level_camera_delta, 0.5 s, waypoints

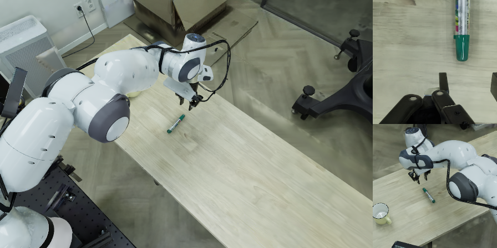R -3 963 681, -11 98 -14, -79 0 61, 47. Camera 1038, 0 86 52, 100 0 0

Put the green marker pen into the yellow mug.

R485544482500499501501
